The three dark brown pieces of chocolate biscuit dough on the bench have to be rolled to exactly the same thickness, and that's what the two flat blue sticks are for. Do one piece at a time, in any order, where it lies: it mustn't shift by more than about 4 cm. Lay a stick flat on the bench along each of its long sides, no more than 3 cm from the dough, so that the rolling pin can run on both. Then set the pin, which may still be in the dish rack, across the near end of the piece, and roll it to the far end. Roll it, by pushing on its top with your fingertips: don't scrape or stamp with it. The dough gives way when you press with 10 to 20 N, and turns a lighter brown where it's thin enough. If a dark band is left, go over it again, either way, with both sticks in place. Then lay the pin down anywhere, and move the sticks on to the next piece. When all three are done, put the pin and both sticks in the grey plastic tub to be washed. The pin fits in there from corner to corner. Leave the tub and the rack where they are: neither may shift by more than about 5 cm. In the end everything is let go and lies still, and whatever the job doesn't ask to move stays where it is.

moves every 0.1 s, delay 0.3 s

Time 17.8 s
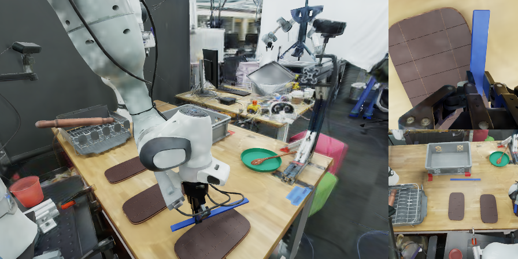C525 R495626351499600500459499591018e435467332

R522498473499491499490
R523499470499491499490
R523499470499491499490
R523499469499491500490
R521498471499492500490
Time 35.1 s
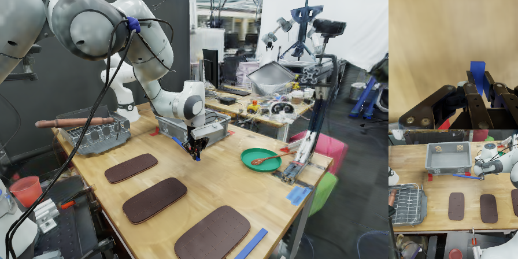C525 R494624432498600500413499451018e443487356

R484482451500520498490
R486482457500518498490
R485482454500519497490
R484483452500520497490
R485484457500518497490
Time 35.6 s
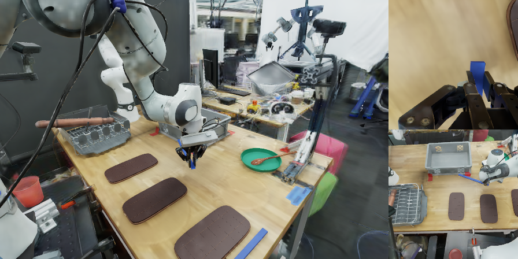C525 R489624417498600500404498474018e440479350

R484484454500518498490
R484485452500520498490
R486485458500518498490
R486487455500519497490
R485488454500520497490
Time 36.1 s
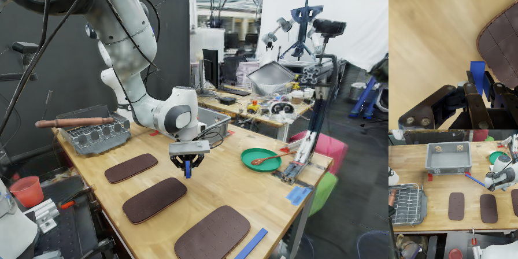C525 R486624404498600500400498495018e436473346

R486488459500518497490
R485488457500518498490
R484489455500520498490
R486489460500518497490
R485490457500519497490
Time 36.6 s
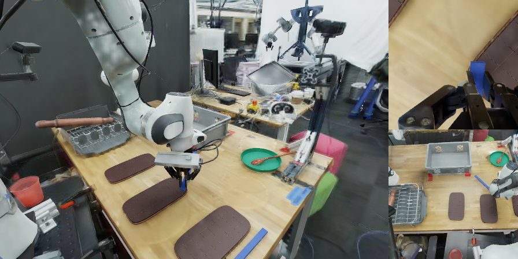C525 R482625387498600500402498521018e433468342

R484491456500520497490
R485491461500518497490
R485492459500519497490
R485493458501520498490
R486492462501518498490
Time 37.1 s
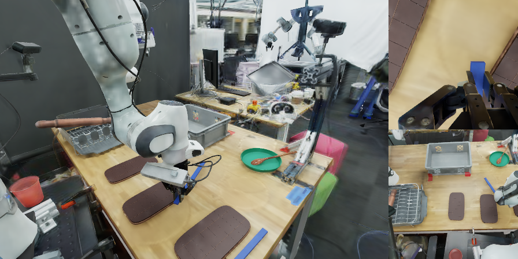C525 R478628372498600499410499543018e432466339

R487493463501517498490
R488492467500515497490
R489492471500514497490
R489492476500512497490
R491491483501510497490
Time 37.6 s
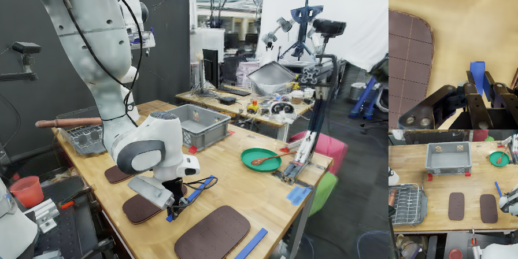C525 R474630357498600499422499562018e432466336

R492491487501508498490
R493491489501507498490
R494491489501506498490
R494491490501506498490
R494492490501505498490
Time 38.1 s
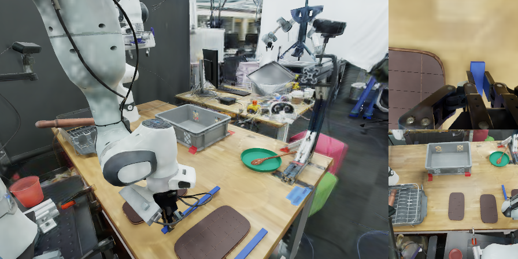C525 R472632350498600499430499571018e433466334

R494492490501505497490
R495492492500504497490
R495492495500503498490
R496492498500502498490
R497491501
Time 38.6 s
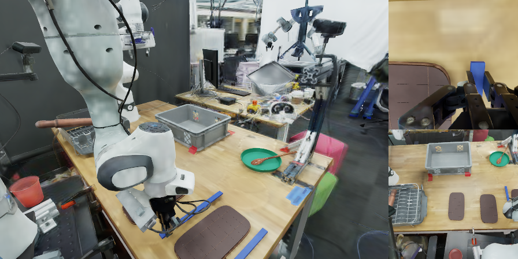C525 R471632346498600499434499575018e433466333

R497491501
R497491501
R496491501
R497491501
R498492500
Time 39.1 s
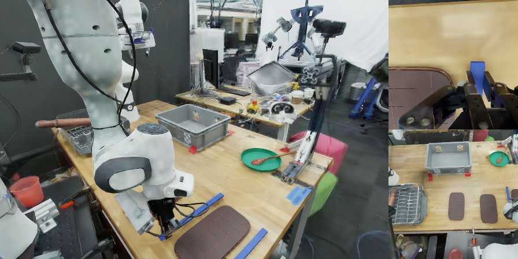C525 R471632346499600500435500576018e432465333

R499494500
R500497499
hold
hold
R501503500
